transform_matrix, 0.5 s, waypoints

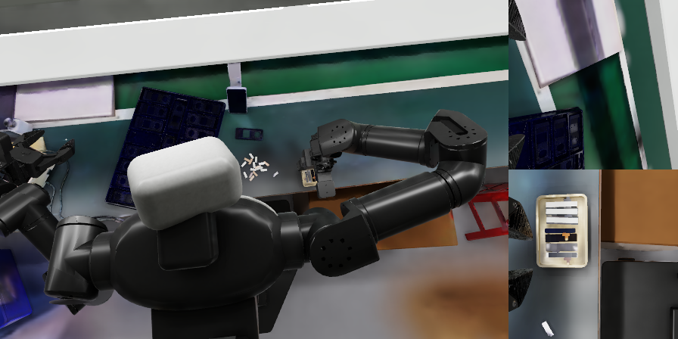R 226 -311 82, 1 0 -100, -1 100 0, 30. L 376 446 249, 74 -31 -60, -38 -92 1, 92. Camera 15 -100 1197, 20 -2 -98, -11 -99 0
right matrix: -1.000 -0.014 0.005 0.226 -0.014 1.000 0.004 -0.311 -0.006 0.004 -1.000 0.082; gripper: 0.030
left matrix: 0.558 -0.380 0.737 0.376 -0.225 -0.925 -0.307 0.446 0.798 0.005 -0.602 0.249; gripper: 0.092

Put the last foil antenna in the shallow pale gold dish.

done
